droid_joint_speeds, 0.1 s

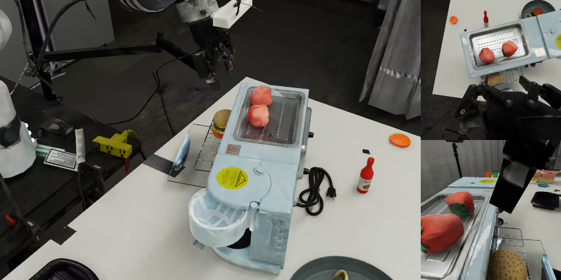R joints 21 -1 21 -137 -28 152 -122, 432 359 266, 37 4 -93, 12 -99 0, 84. Camera 931 -453 860, -43 64 -63, 83 55 -1

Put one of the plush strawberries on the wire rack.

[-0.07, 0.35, -0.01, 0.48, -0.34, -0.34, 0.74, 0.05]
